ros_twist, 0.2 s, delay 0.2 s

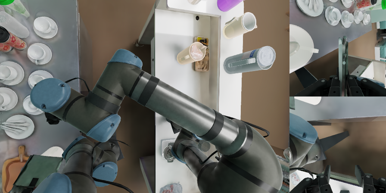R 272 226 369, -37 3 -93, 87 -33 -36, 55. L 96 542 353, 56 -38 -74, 59 -44 67, 9. Camera 353 87 972, -13 -20 -97, -33 -92 23

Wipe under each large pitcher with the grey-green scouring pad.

right_twist: {linear: {x: 0.031, y: -0.250, z: 0.041}, angular: {x: -0.32, y: 0.13, z: -0.76}}
right_gripper: {position: 0.055}
left_twist: {linear: {x: 0.215, y: -0.177, z: -0.033}, angular: {x: -0.09, y: 0.26, z: -0.47}}
left_gripper: {position: 0.000}
